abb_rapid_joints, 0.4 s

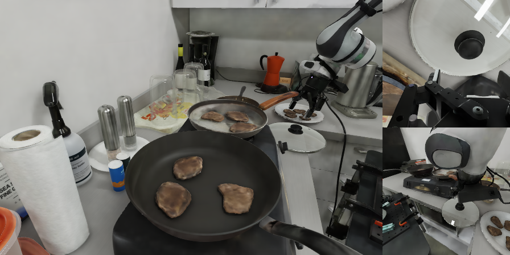R joints -84 26 46 -135 9 152 -104, 445 -253 109, 22 31 -92, -82 57 -1, 88. Camera 257 649 481, 56 -68 -48, -77 -64 1
MoveAbsJ [-84.5,25.9,46.5,-134.7,9.5,151.8,-104.5], vmax, fine, tool0;
g_MoveTo 87.5;

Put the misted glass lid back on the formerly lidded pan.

MoveAbsJ [-84.0,23.7,46.1,-136.6,7.7,152.3,-102.9], vmax, fine, tool0;
g_MoveTo 87.6;
